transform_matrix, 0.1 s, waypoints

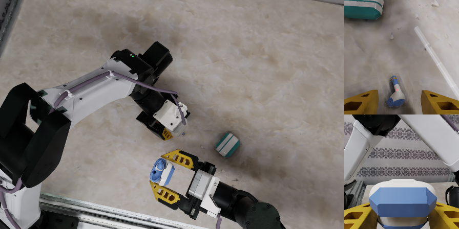R 176 24 225, 20 97 15, 97 -21 7, 44. L 299 22 34, -33 -61 -72, -89 46 3, 36. Camera 151 -7 779, 24 6 -97, 21 -98 -1
right matrix: -0.100 0.974 0.202 0.176 -0.127 -0.214 0.969 0.024 0.987 0.071 0.145 0.225; gripper: 0.044
left matrix: -0.314 -0.889 -0.333 0.299 -0.649 0.457 -0.608 0.022 0.693 0.025 -0.721 0.034; gripper: 0.036

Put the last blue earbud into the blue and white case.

right matrix: -0.101 0.974 0.202 0.177 -0.128 -0.214 0.968 0.024 0.987 0.072 0.146 0.226; gripper: 0.034
left matrix: -0.310 -0.901 -0.305 0.302 -0.645 0.434 -0.629 0.021 0.699 0.002 -0.715 0.022; gripper: 0.037
